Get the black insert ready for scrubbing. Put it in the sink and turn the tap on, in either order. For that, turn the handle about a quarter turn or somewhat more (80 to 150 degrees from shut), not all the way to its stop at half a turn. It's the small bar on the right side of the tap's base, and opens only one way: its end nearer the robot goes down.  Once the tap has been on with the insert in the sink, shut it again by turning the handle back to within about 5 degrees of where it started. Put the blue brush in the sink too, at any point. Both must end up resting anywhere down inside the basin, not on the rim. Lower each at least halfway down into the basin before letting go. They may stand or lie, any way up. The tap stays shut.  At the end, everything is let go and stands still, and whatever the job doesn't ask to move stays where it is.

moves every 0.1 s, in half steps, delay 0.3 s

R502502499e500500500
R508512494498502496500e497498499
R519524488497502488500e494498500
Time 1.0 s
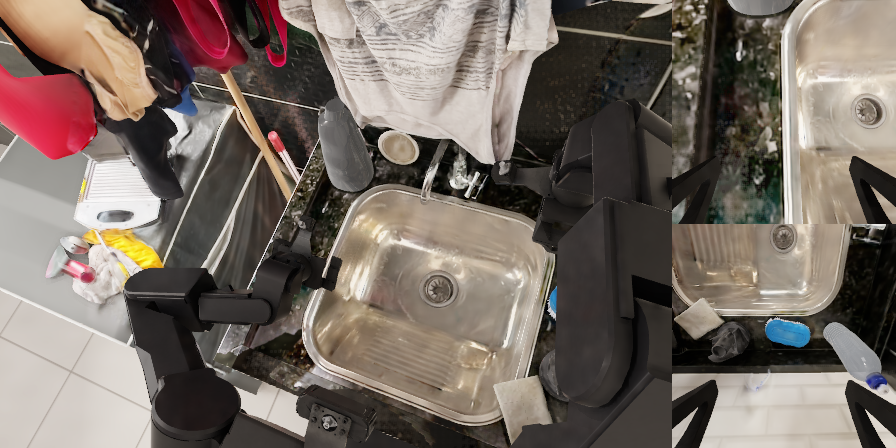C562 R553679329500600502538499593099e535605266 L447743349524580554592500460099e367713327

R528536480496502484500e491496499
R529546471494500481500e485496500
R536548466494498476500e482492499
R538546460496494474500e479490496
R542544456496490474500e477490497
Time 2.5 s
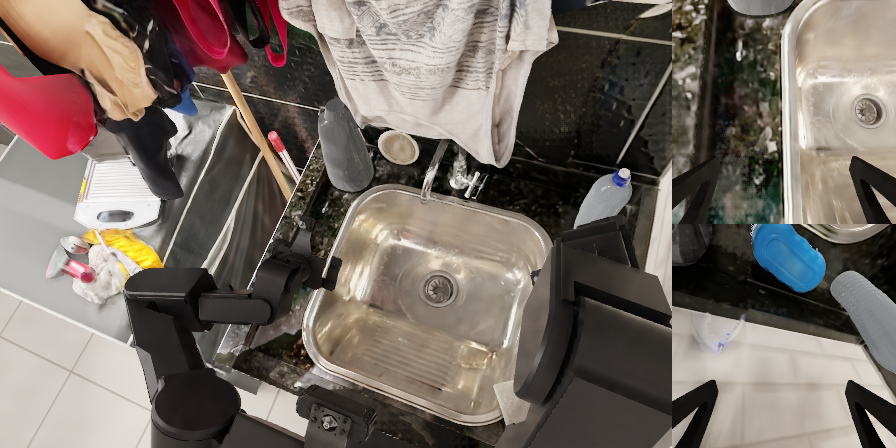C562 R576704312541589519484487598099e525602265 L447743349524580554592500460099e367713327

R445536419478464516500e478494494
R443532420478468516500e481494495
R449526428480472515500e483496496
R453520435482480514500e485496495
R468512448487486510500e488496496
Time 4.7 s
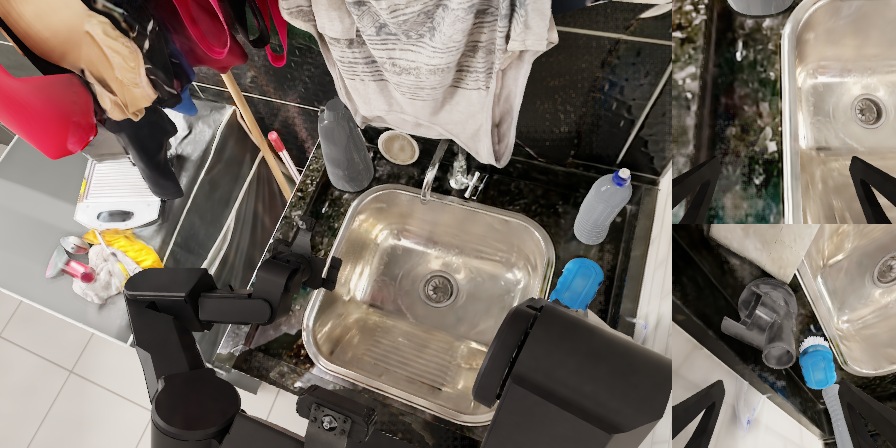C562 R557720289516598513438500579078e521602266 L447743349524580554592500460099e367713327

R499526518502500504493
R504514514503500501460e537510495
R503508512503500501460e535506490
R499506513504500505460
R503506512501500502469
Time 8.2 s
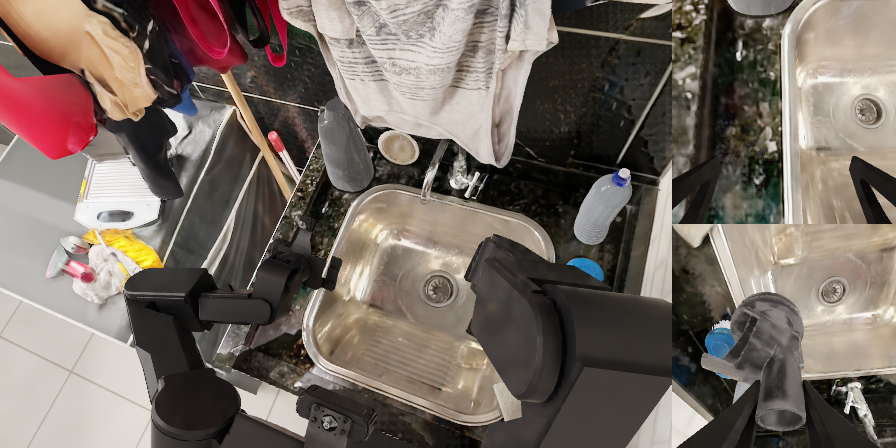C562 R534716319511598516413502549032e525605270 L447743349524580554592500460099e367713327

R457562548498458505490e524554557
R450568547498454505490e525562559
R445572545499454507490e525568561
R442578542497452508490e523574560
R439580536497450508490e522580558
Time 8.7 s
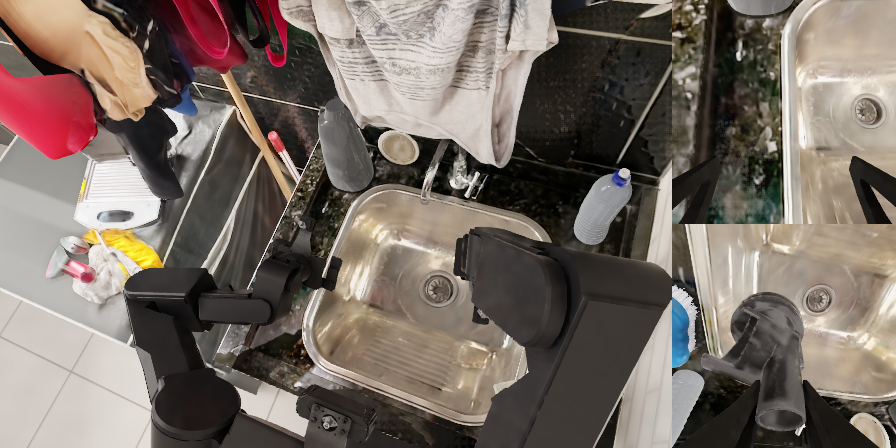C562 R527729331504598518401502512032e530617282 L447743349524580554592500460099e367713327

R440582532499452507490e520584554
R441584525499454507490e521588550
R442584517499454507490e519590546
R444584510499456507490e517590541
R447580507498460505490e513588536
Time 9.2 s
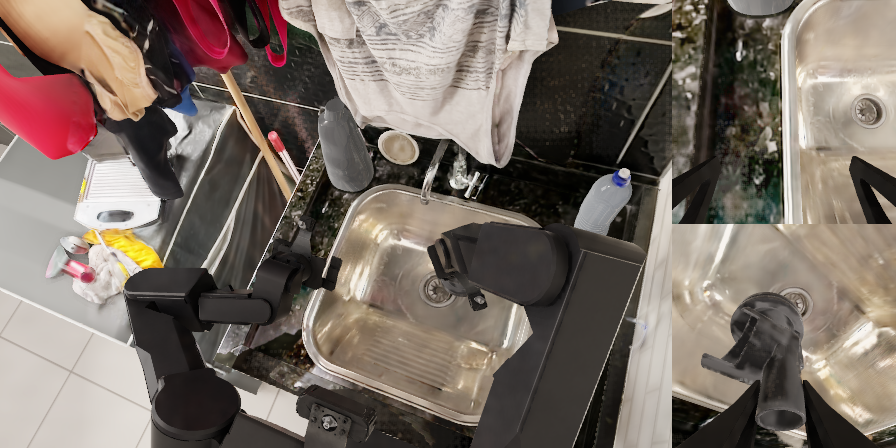C562 R514748340494599516406500465032e534635295 L447743349524580554592500460099e367713327

R451576503499464503490e510586530
R455572501500466504490e510582524
R459566495500470504490e508576518
R467560494501476502490e506570515
R470552491499478503490e505560511
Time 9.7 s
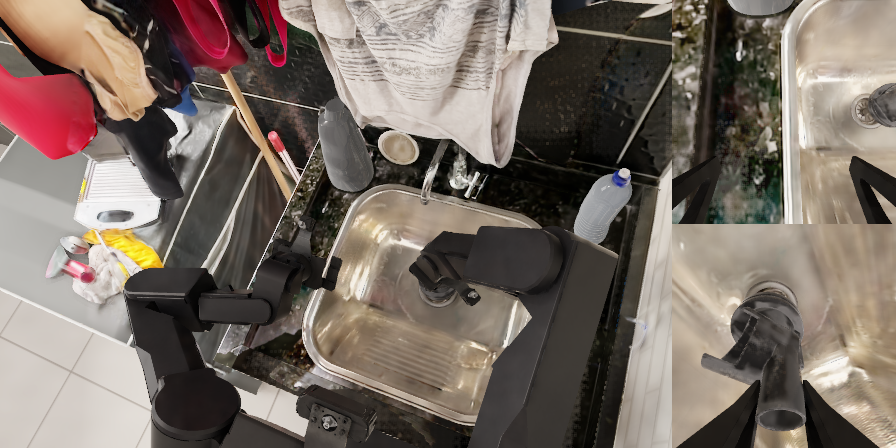C562 R504767342488599512427499431032e537655303 L447743349524580554592500460099e367713327

R473542492499482503490e503550507
R481532495499488503490e502538506
R483520496499494503490e502524504
R488510496e501514502
R486508493
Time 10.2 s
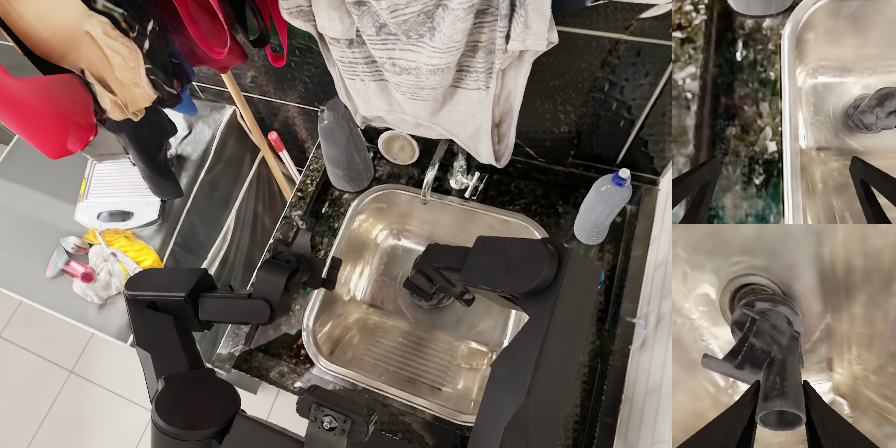C562 R500779341487599510441501419032e538667306 L447743349524580554592500460099e367713327

R488508492
R487508490
R488508492
R487508490
R492508490
R494508492
R496508491
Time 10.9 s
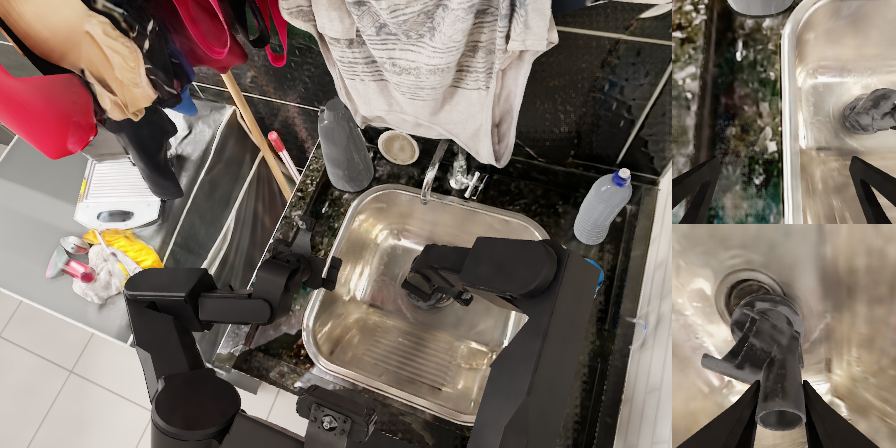C562 R498779341487599511442501419032e539669306 L447743349524580554592500460099e367713327

R497506493
R499506492
R497506493
R499506492
R500506494
R500506494
R498506494
R498506494
R498506494
R498506494
R497506493498500501524
R499506492498500501524
R500504494498500501521
R505492507
R505488511
R504488509
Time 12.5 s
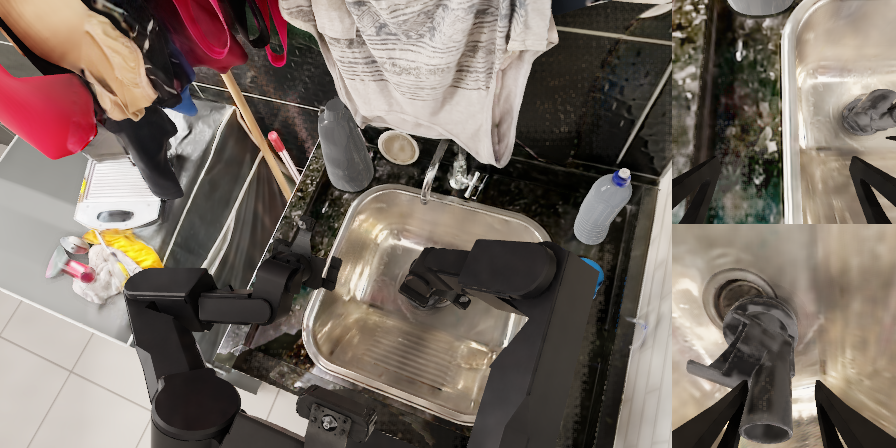C562 R497782339485599508442498419054e539671306 L447743349524580554592500460099e367713327

R504488509
R506458504
R508430499
R493390499501504502506
R482368503501512502506
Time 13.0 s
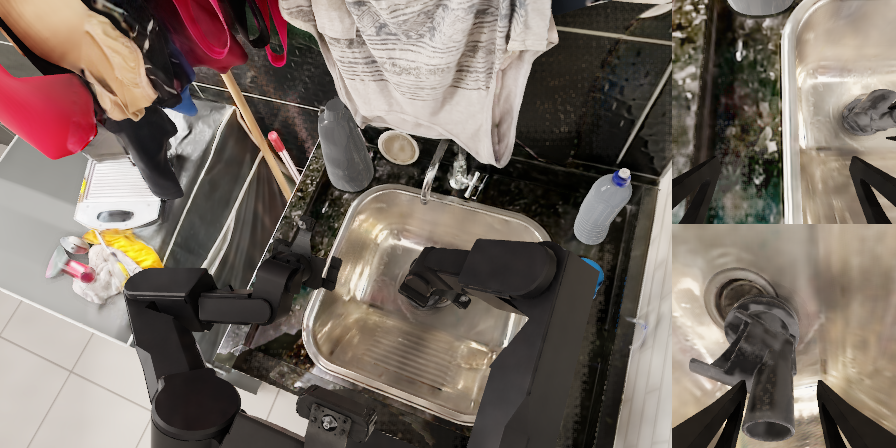C562 R498779340487599509443500418054e539666305 L447743349524580554592500460099e367713327

R464362502501518502516
R457366501502524504513e517428467
R446376501501526502519e510444472
R433380500499530507513
R455428501502512504507
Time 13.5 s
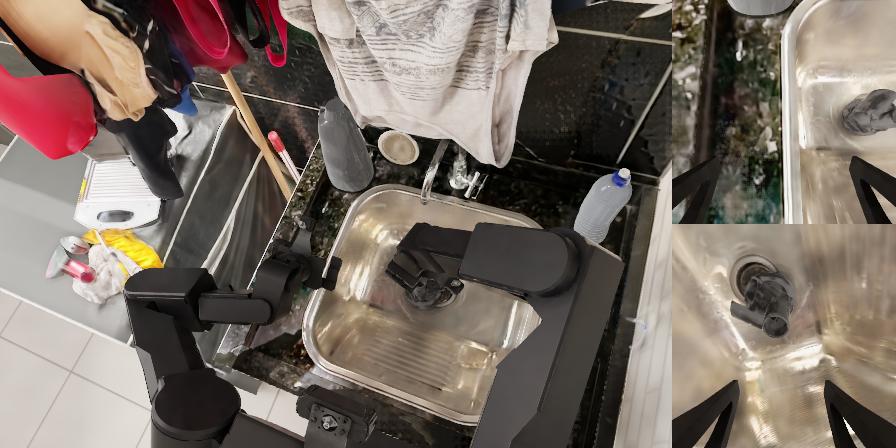C562 R493748343491599512431503427071e539648300 L447743349524580554592500460099e367713327

R474470500
R497506493
R501514491
R501514491
R501514491
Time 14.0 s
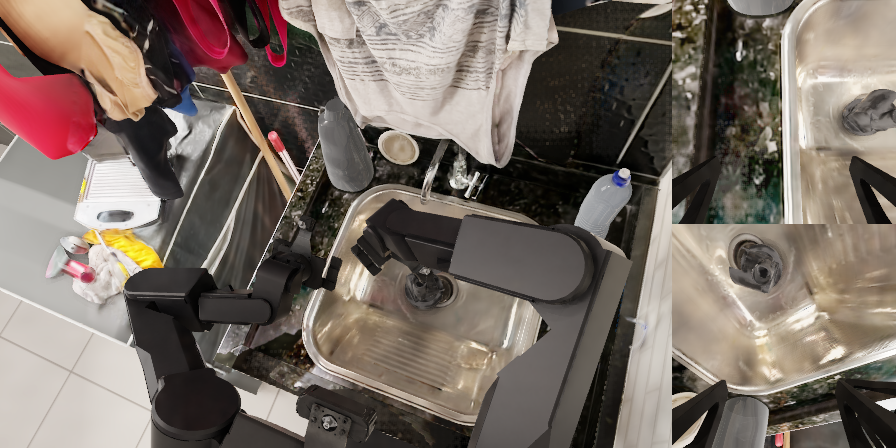C562 R484730344489598515422501438084e539639296 L447743349524580554592500460099e367713327

R501510491
R500504496
hold
hold
hold
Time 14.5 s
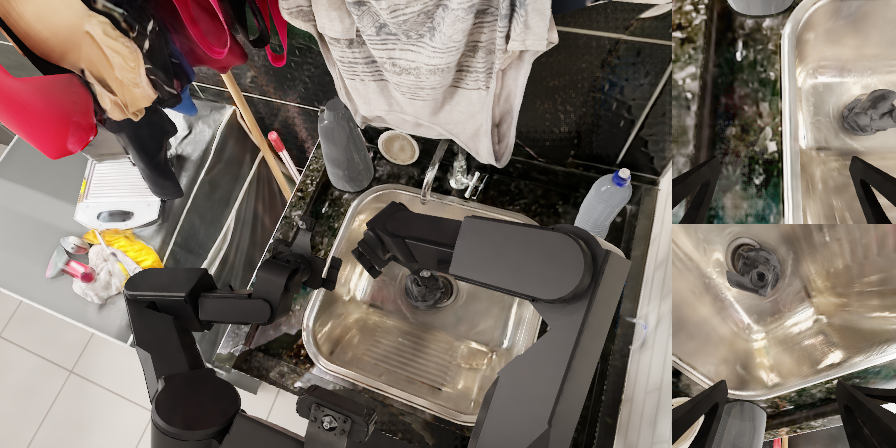C562 R484732343489598514422500437084e539639296 L447743349524580554592500460099e367713327

R506504498497502499500e500500500
R518514492493506499500e497496499
R537528485488512498500e493492499
R559536480483520496500e490484496
R578536474482526492500e484480494
R596530480484532492500e483472490
R607526477484538492500e481470491
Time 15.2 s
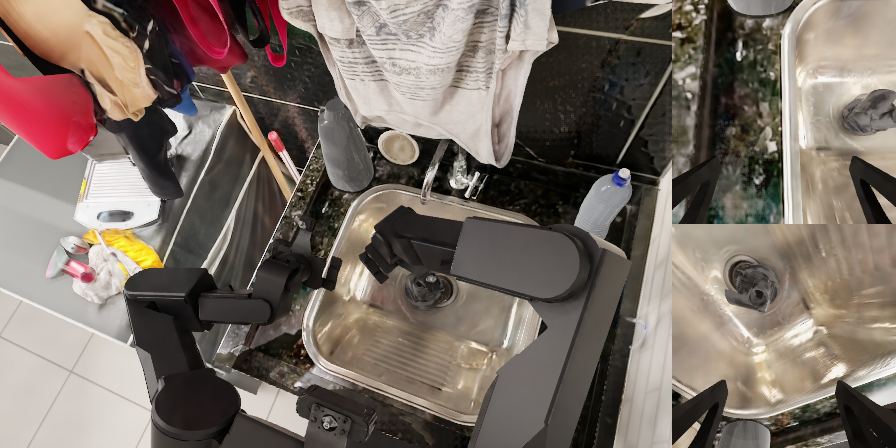C562 R490739339490599504418494444084e538639296 L447743349524580554592500460099e367713327

R623522479486546488500e481472491
R631510482491552489500e480472489
R636498489498556490500e480470489
R643486495504558488500e480472489
R647476495507558486500e482474488
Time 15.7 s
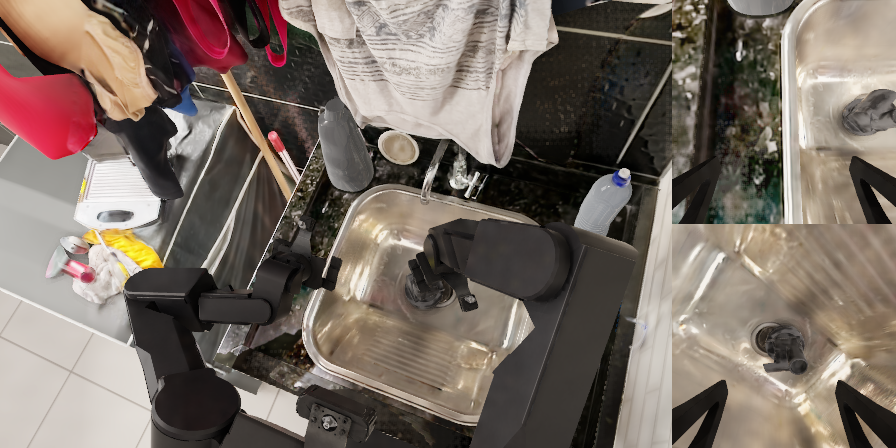C562 R517748330493599490402491480084e534635295 L447743349524580554592500460099e367713327

R643464501514556486500e485476489
R643454505519554483500e486476488
R633446507521550483500e486478488
R619444509521542483500e489480489
R599446513522534484500e490482491
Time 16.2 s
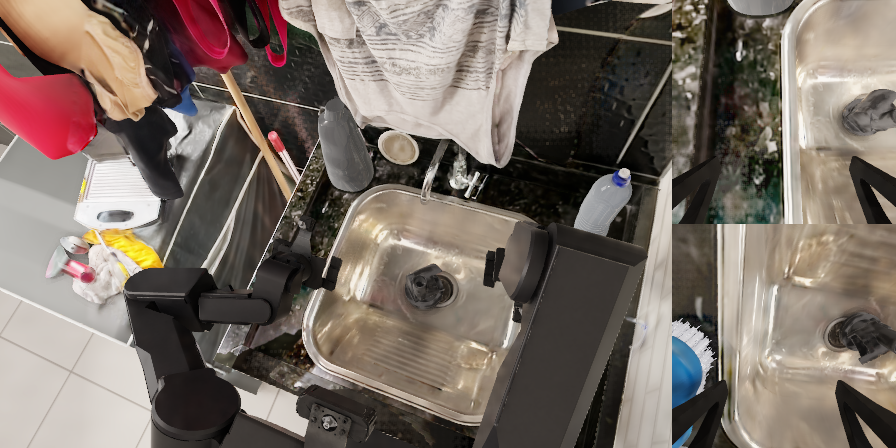C562 R551745326497600499405497532084e532630293 L447743349524580554592500460099e367713327

R575452514519526488500e492486492
R547462513511514491500e492488492
R520472518508504494500e493490494
R507480521507500497500
R504480520507500497500
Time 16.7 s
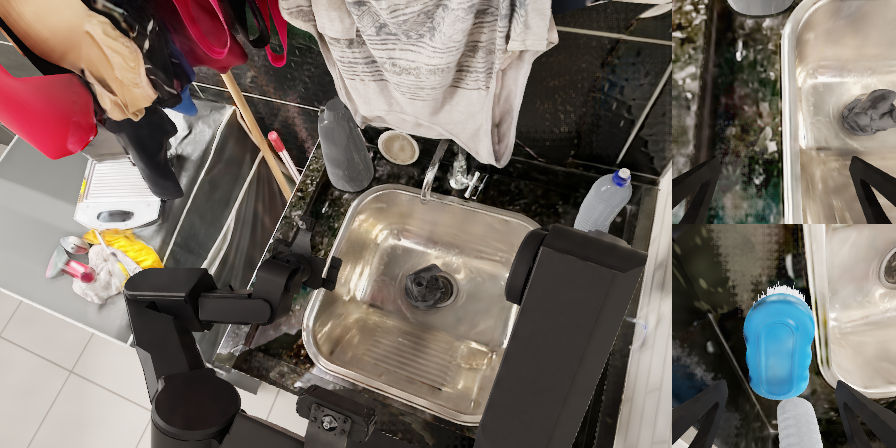C562 R573738323508599509418501558084e531628292 L447743349524580554592500460099e367713327

R504482520506500498500
R503482518
R504482520507500497500
R502484516506500498500
R501490508
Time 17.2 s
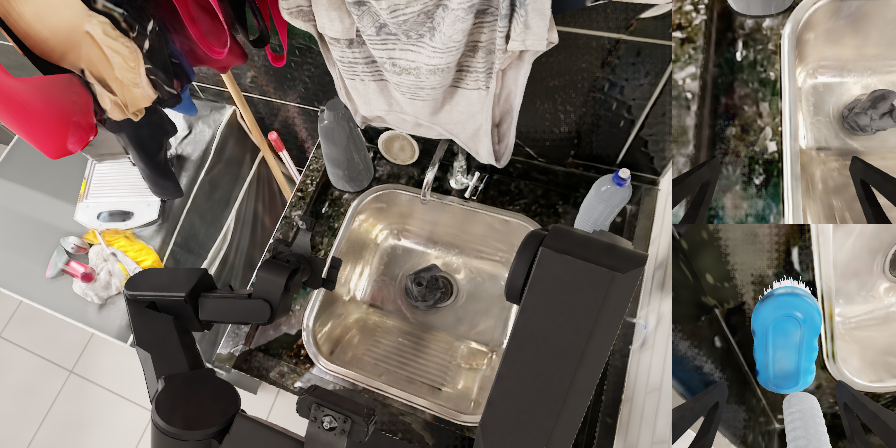C562 R573737324508599510418501558084e531628292 L447743349524580554592500460099e367713327

R502498504
hold
hold
hold
R501536502
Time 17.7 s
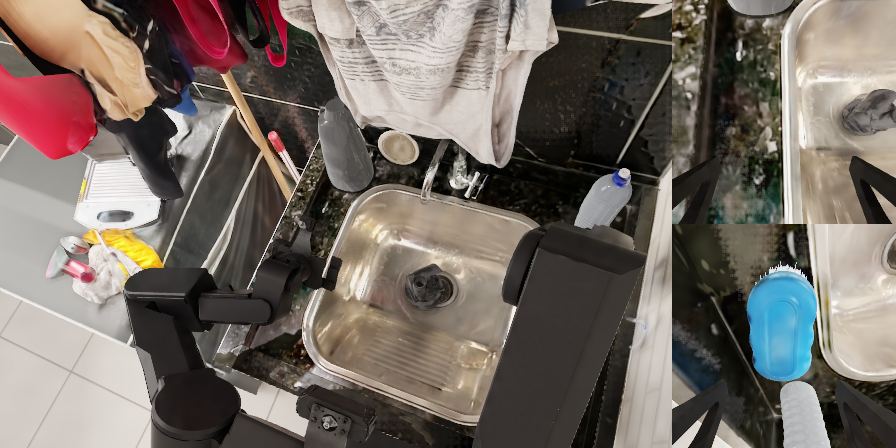C562 R573735326509599512418501558084e531629292 L447743349524580554592500460099e367713327

R501572502
R497594499e553556519
R494596492493500505500e564556513
R493562503501502508500
R503538503
R499522503e541510489
R497518499e550504479
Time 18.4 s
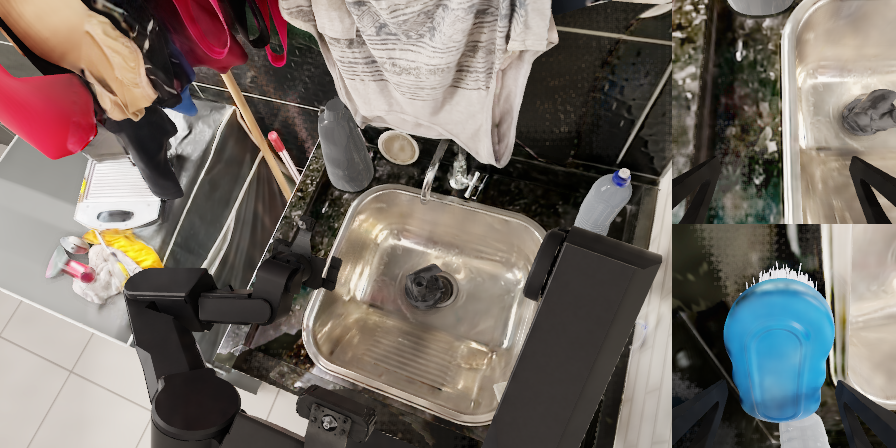C562 R575750327510599513419501559084e538636294 L447743349524580554592500460099e367713327

R493514499501502508500
R497512497
R496512495
R496512495
R498510494
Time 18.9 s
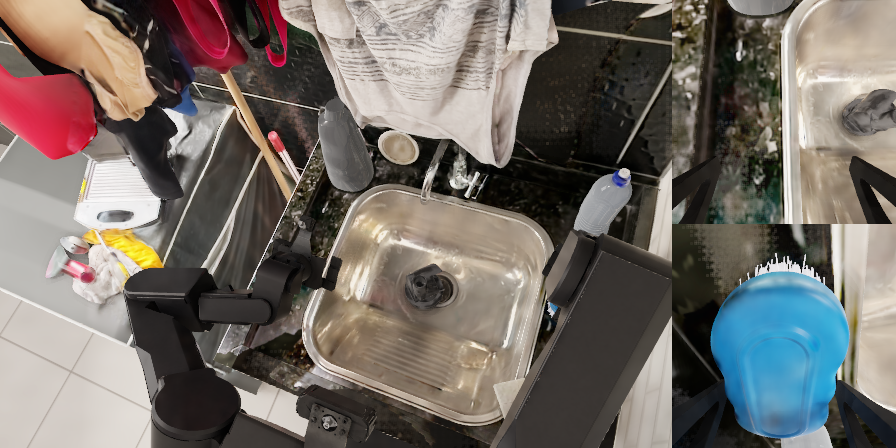C562 R575752328510599513419501559084e544637293 L447743349524580554592500460099e367713327

R498504496
hold
hold
hold
R502500499500500500460
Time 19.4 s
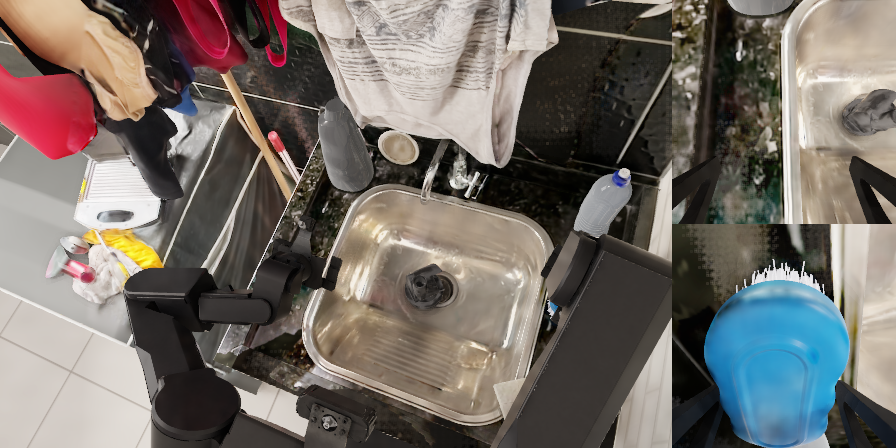C562 R574753328509599513419500558084e544638293 L447743349524580554592500460099e367713327

R502500499500500500460
R500500500500500500460
R500500500500500500460
R500500500500500500460
R500500500500500500460
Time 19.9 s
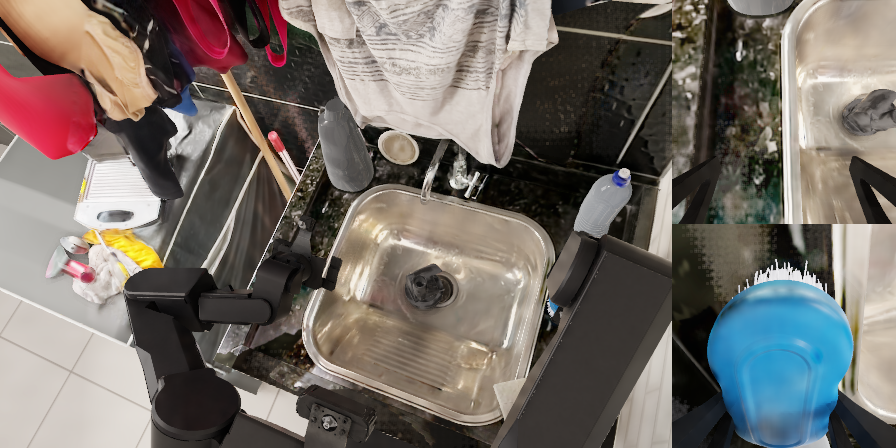C562 R575753328509599512419500558062e545638293 L447743349524580554592500460099e367713327

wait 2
R492478497
R484456494
R439448510e485450474
R398448536e466450482
R357466553506480508490
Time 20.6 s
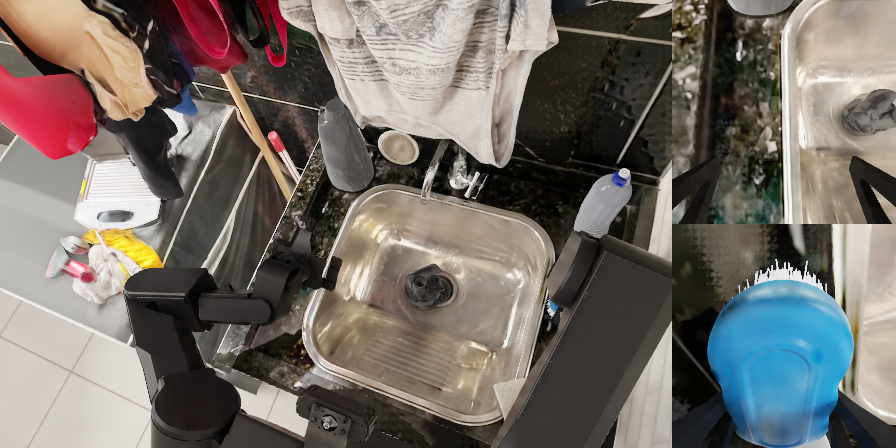C562 R574752326509599511419501559062e543636293 L447743349524580554592500460099e367713327

R362476544502464504490
R370480541501462502490e457486507
R373482544502462504490e470492506
R368492546501464508490
R377498547503462503490
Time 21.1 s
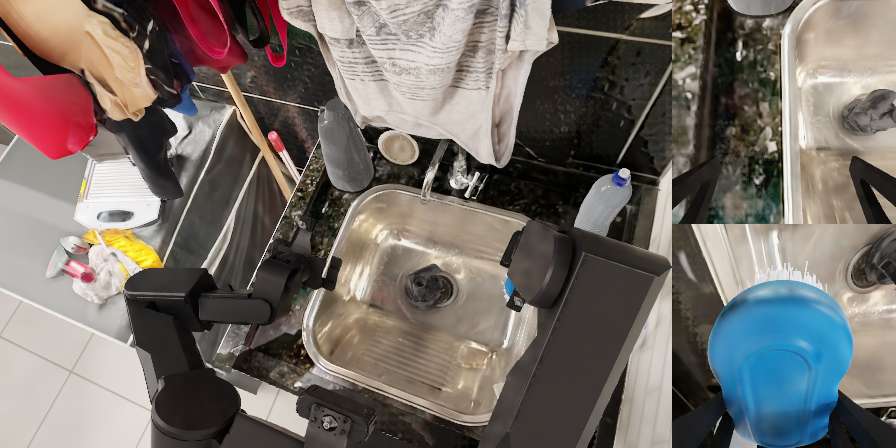C562 R547744337507599514410500544062e535630292 L447743349524580554592500460099e367713327

R417502535503476503490e499518513
R467502514e509510505
R502498506
R509496505
R509496505
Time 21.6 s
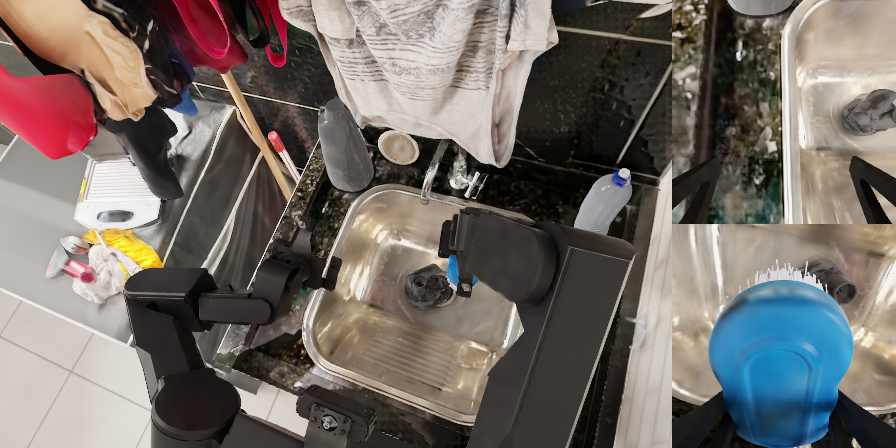C562 R522743345498599516403494521062e531631294 L447743349524580554592500460099e367713327

R508498503
R508498503
R505498502
hold
hold
hold
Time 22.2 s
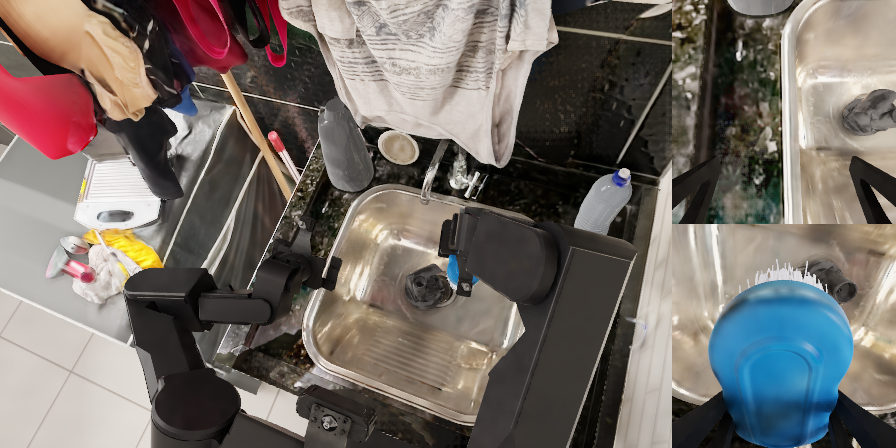C562 R523742345498599516403495522062e532632294 L447743349524580554592500460099e367713327

hold
R504524500501496497490e502516510
R515586500503484497490e512562534
R517666484499470498490e520622559
R509730444493462503490e524672568
R493738414492458506490e520682554
R482694406490462508490e513658531
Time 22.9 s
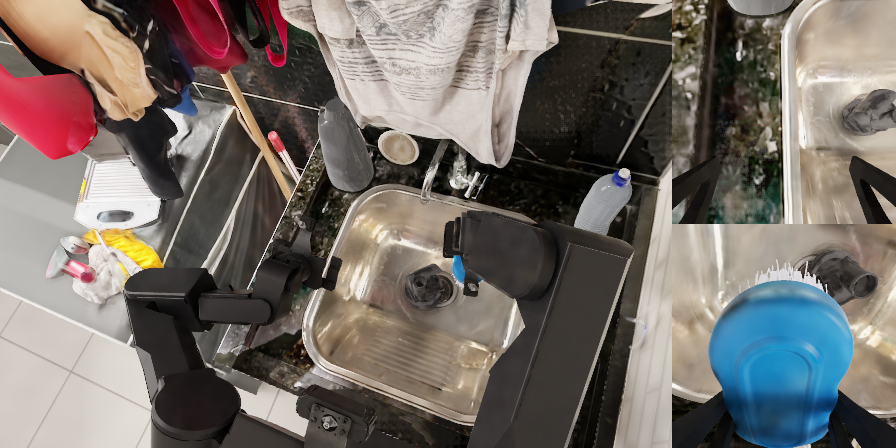C562 R527756347499598522400497510062e533642298 L447743349524580554592500460099e367713327

R482620432493476509490e505600513
R496544476497492503490e500538504
R505498511
R499494509
R497494503
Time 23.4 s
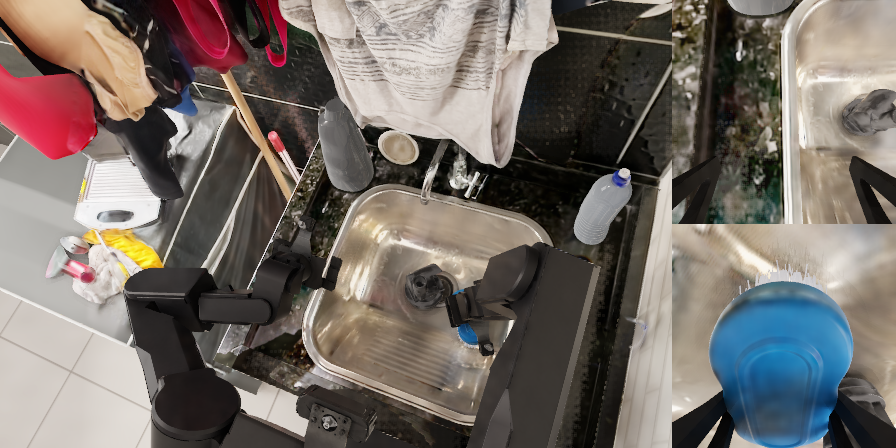C562 R524797329488598514402491483062e537674307 L447743349524580554592500460099e367713327

R498494505
R498494505
R500494504
R499496503
hold
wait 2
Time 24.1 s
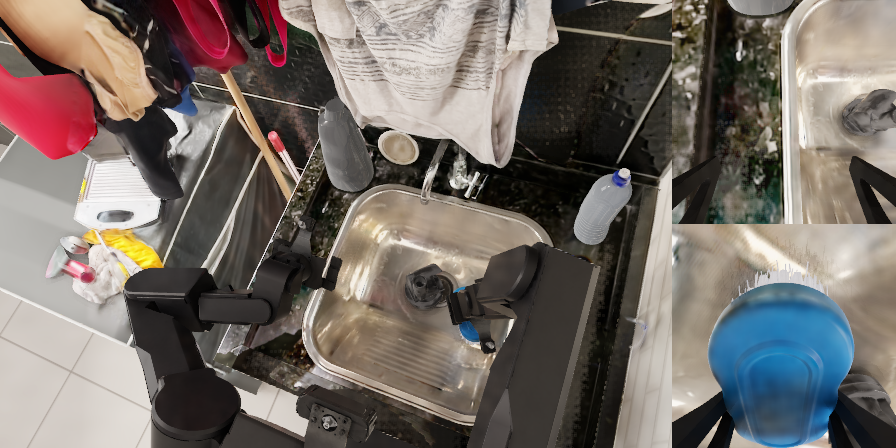C562 R524797330488598515402491482062e537674307 L447743349524580554592500460099e367713327

R497500499500500500527
R497500499500500500527
R497500499500500500522
hold
hold
hold
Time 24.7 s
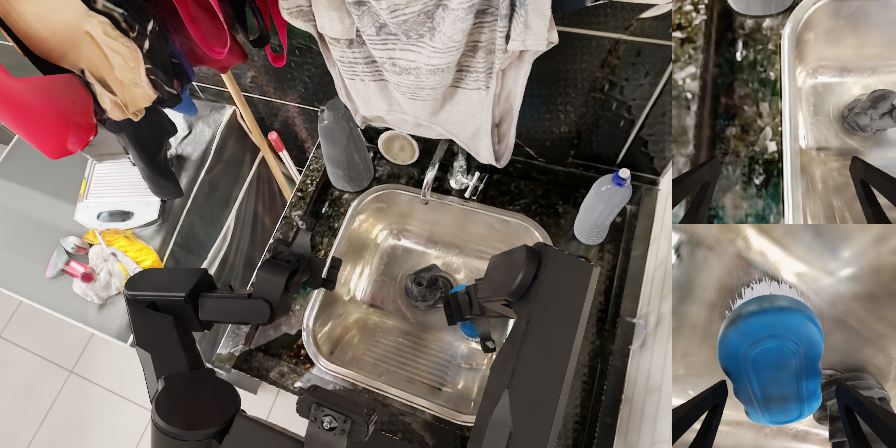C562 R524797331488598515402491482087e537674307 L447743349524580554592500460099e367713327

hold
R502468495
R504436494
R508398503507494495483e534408473
R514384512509488490483e538398462
R502380516518476486460
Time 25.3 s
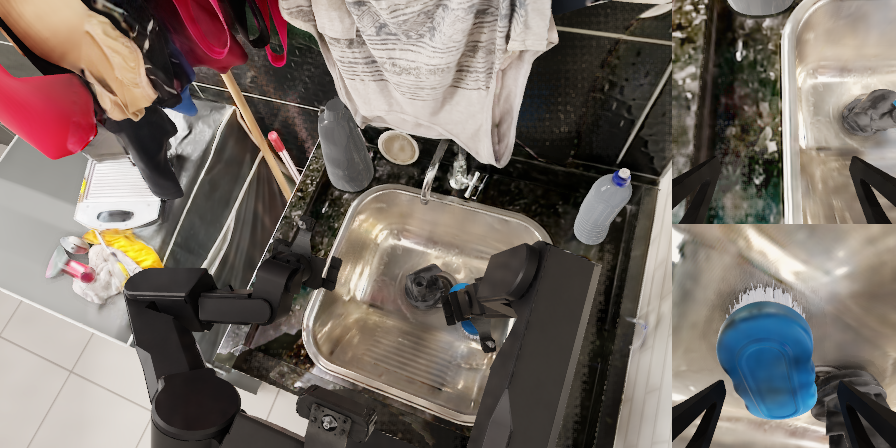C562 R524791331489598516402492481087e537667305 L447743349524580554592500460099e367713327

R504380526528464473466
R506390530527460467460e477410471
R512400534527458465465e489428468
R520412548526464474478
R526418558527462471500
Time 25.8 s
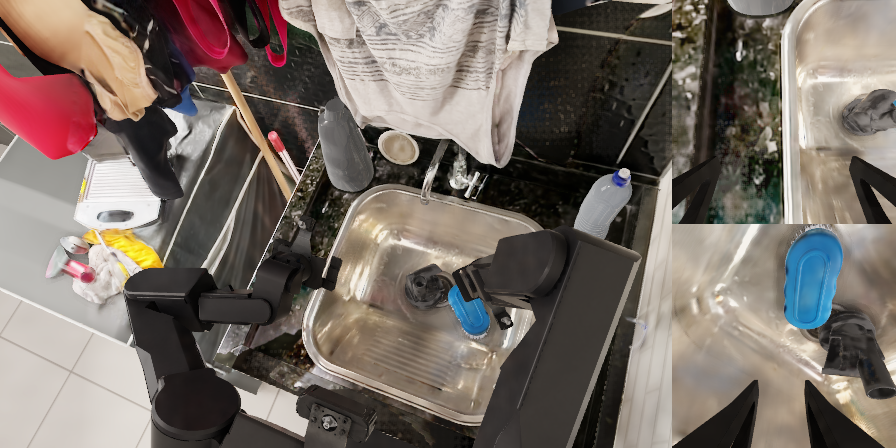C562 R531759341506593537412522458022e538644298 L447743349524580554592500460099e367713327

R524446542518480480500e498476486
R511488511503498492500e511498495
R498510501
R498514496
R498512496
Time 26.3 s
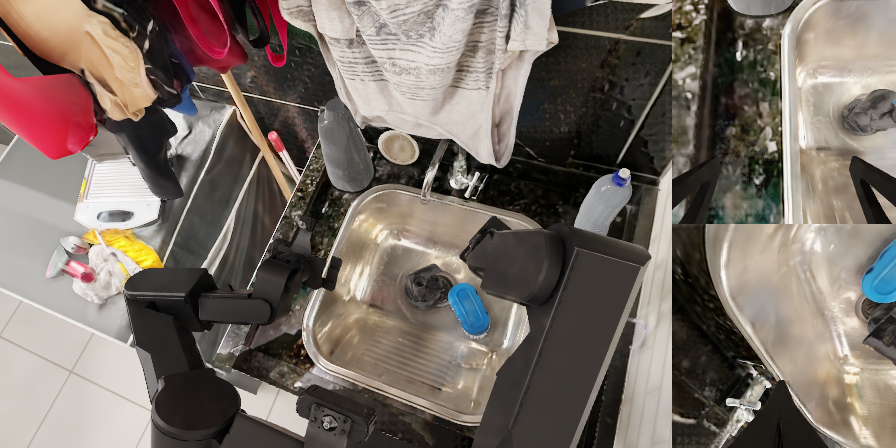C562 R535742351512583554430546445000e534632293 L447743349524580554592500460099e367713327

R499512498
R499508498
hold
hold
hold
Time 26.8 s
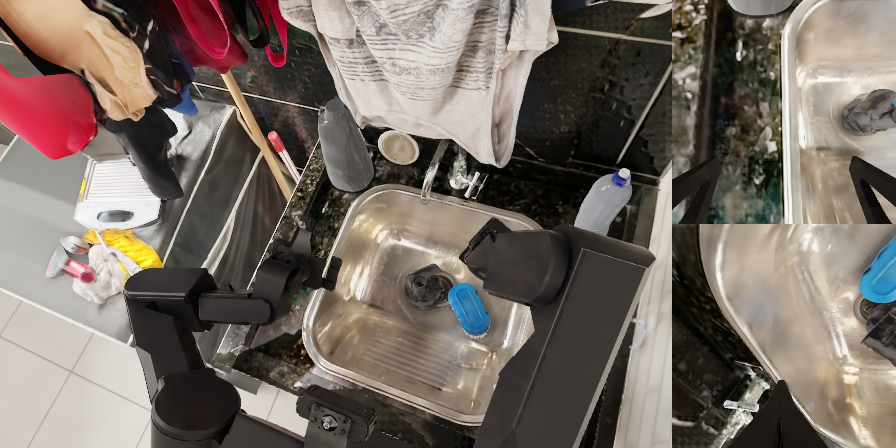C562 R535744350511584553429544445000e535633294 L447743349524580554592500460099e367713327

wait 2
R500500504500498500500e503502501
R493502514503492497500e508508503
R486502528506484493500e513516505
R477504533507480491500e518524508
R478500546510478487500e523530508
R477494553514478488500e527534508
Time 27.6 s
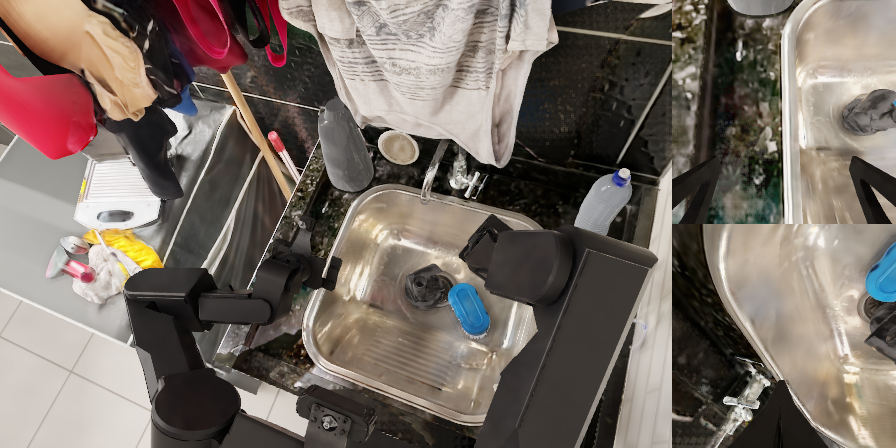C562 R534743354510582556434548442000e537635294 L447743349524580554592500460099e367713327

R479490559518480486500e527536508
R483486557520482485500e528538506
R486482556521484487500e526536506
R492480549521488487500e525532503
R498480542519490488500e520528502
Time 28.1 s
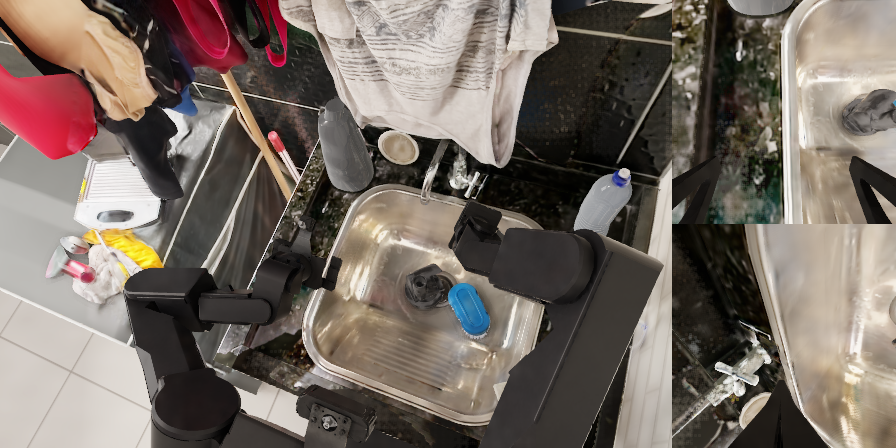C562 R528741367508572569457565437000e543642296 L447743349524580554592500460099e367713327

R497488529512494493500e516522502
R501492519508498494500e509514501
R499496509e503506501
hold
hold
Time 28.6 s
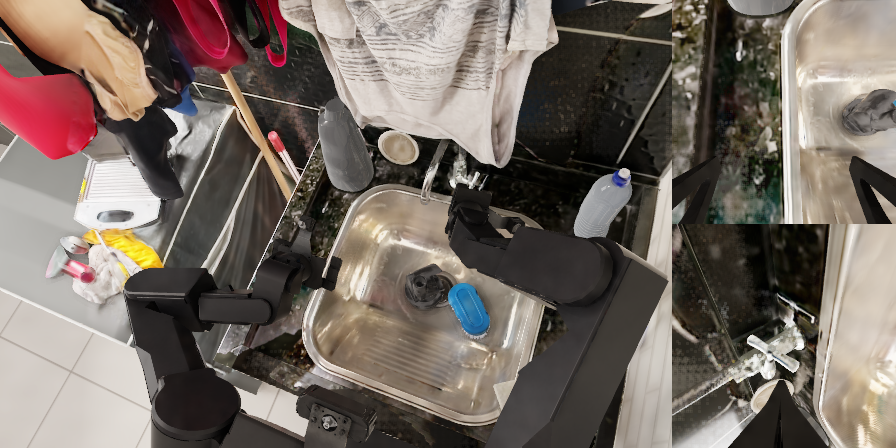C562 R527737376509561579469577444000e548649296 L447743349524580554592500460099e367713327

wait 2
R500510506
R501518513
R498522512
R494518507
R489516505
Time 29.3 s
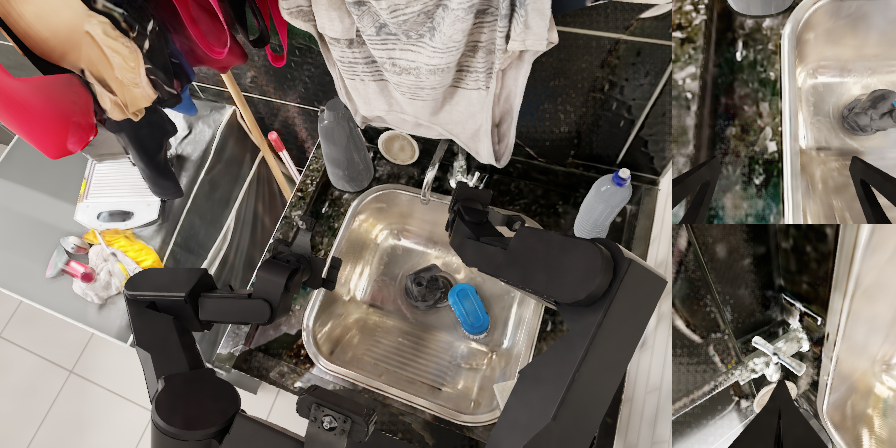C562 R528738378509560579468577445000e548650297 L447743349524580554592500460099e367713327

R487518505
R487518505
R490520506
R490520508
R491520510
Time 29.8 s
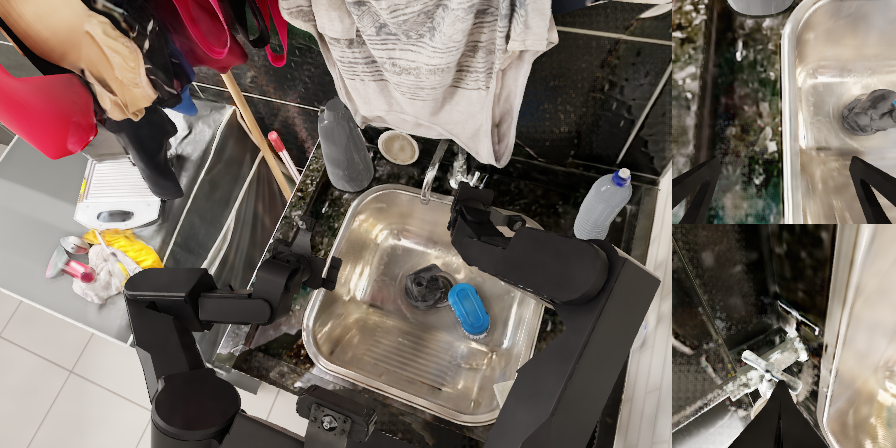C562 R528741379510560580468577446000e548654298 L447743349524580554592500460099e367713327

R494516511
R494512511
R495508513e480504510
R496506512
R497504514
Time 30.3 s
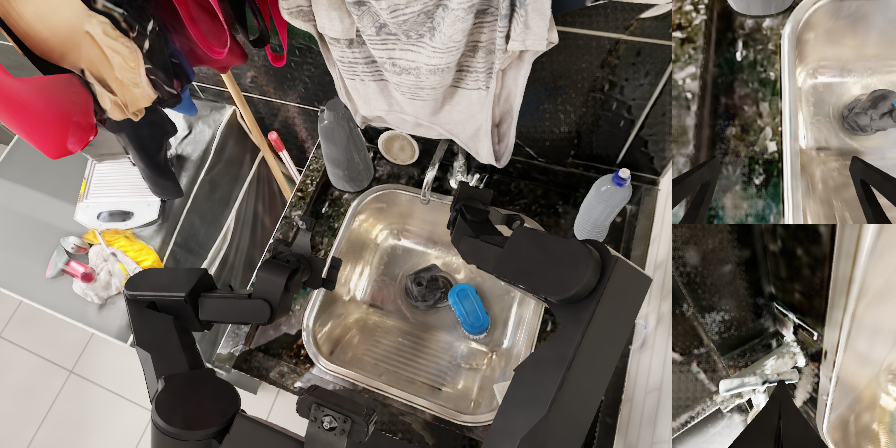C562 R528744381509560580467577446000e547656300 L447743349524580554592500460099e367713327

R502502514
R502502514
R504498514
R504496514
R504494516
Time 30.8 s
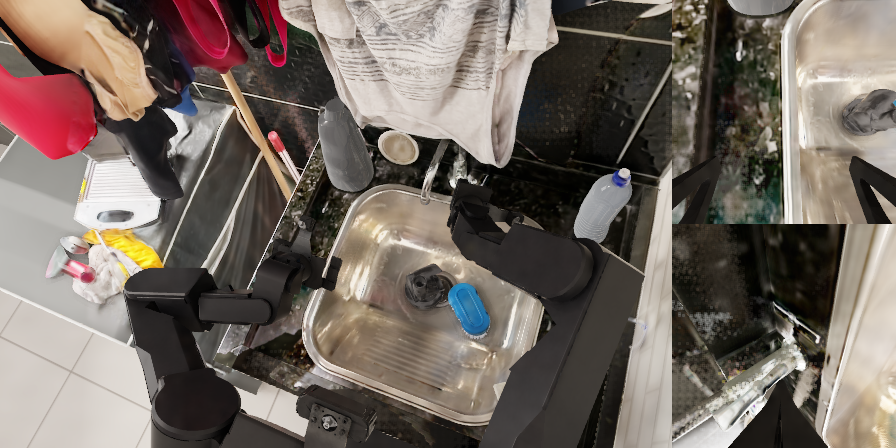C562 R528745383508560579469577445000e546657301 L447743349524580554592500460099e367713327

R503494512
R499494509
R492498497
R485504485506500498500
R479498470511500495500
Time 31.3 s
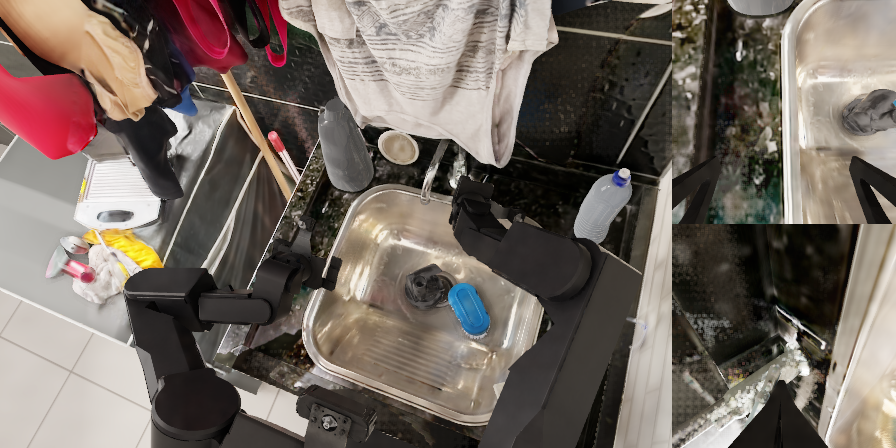C562 R529745385508561579469577444000e546658301 L447743349524580554592500460099e367713327

R476496458514498492500
R475490456512494493500
R482488458510494494500
R496476474508496494500e477472501
R505470485507498495500e474466500
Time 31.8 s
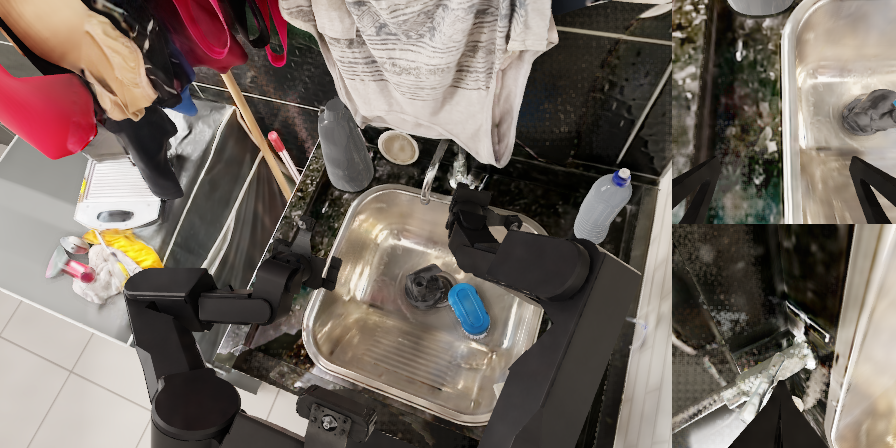C562 R527743380512549586470585456000e545658301 L447743349524580554592500460099e367713327

R500474496505498491500
R482494494498494496500
R477504492497494499500
R484500494
R484502494
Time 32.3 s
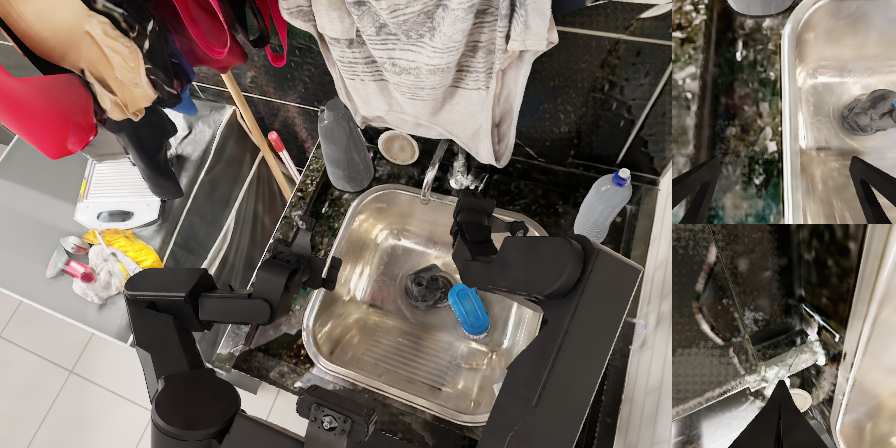C562 R530738378514542590473589463000e543655301 L447743349524580554592500460099e367713327

R484502494
R488500496
R495496498
R500496500
hold
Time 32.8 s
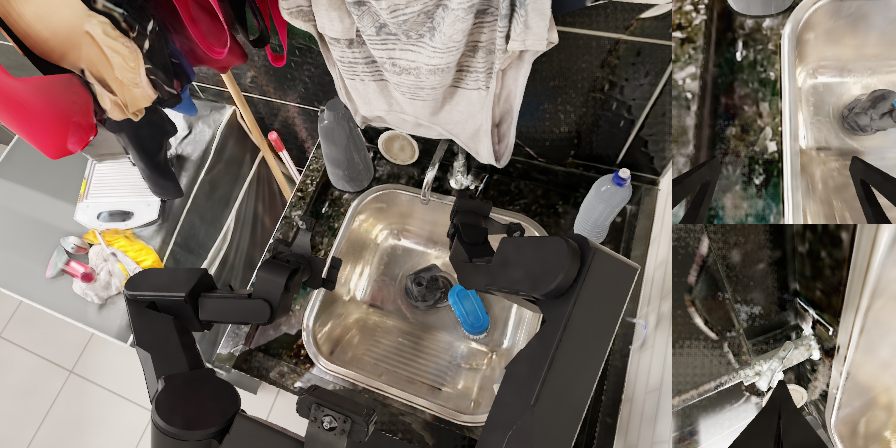C562 R528739377513543589473588461000e543655301 L447743349524580554592500460099e367713327

hold
hold
R502498506
R506496510
R511488515
R517480519
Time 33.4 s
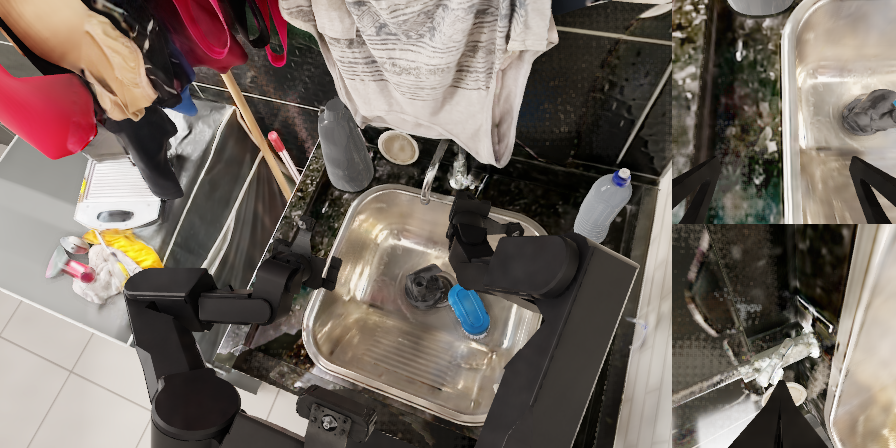C562 R528738377512543589474588461000e542654301 L447743349524580554592500460099e367713327

R521476524
R523476525
R523484523
R528484525503506501500
R529484529504506500500
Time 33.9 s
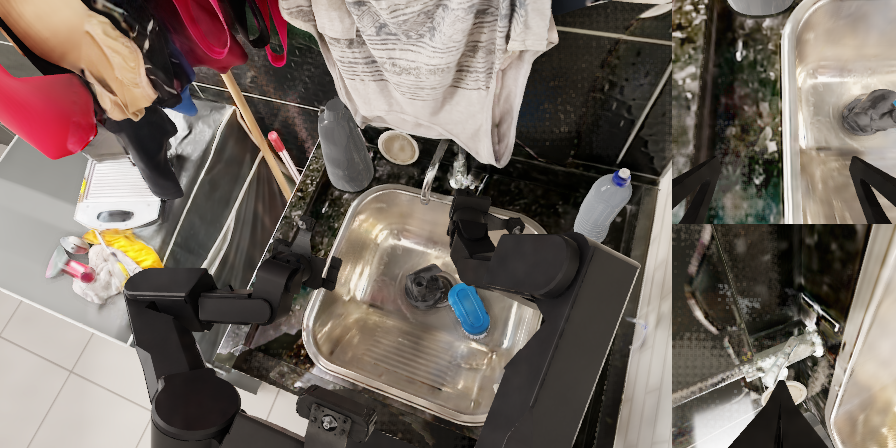C562 R528738379510544589476588459000e542654301 L447743349524580554592500460099e367713327

R529482529507508501500
R529486529507508501500
R527492528505508502500
R524494527505506502500
R522498526505506502500
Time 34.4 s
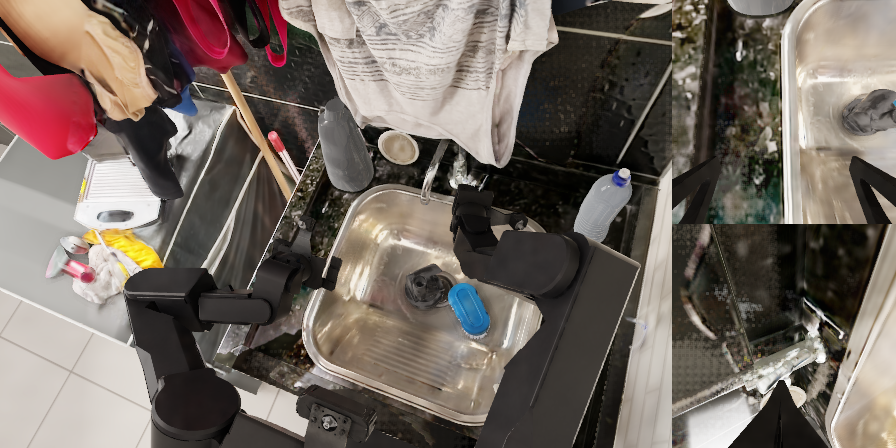C562 R529738381510545589477588458000e542654301 L447743349524580554592500460099e367713327

R520510522503506501500
R517516519501506502500
R511520515
R506520510
R503520507
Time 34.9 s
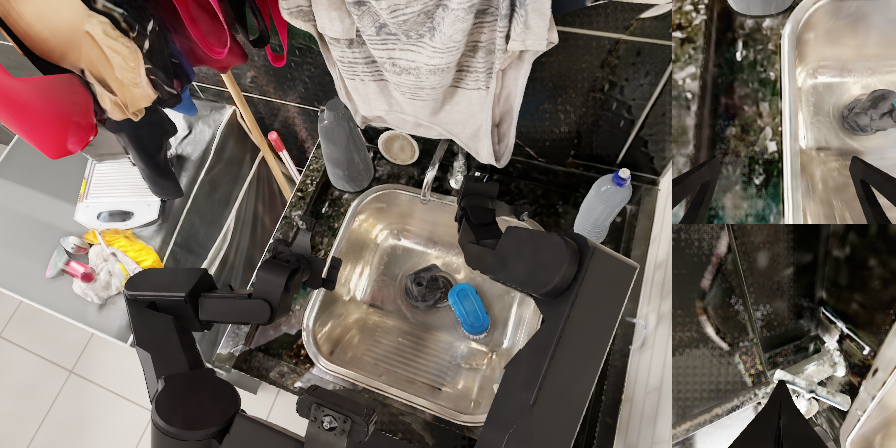C562 R533737386512543590477589461000e542655301 L447743349524580554592500460099e367713327

R502522504
R502522504
R501520502
R501518502
R500518500
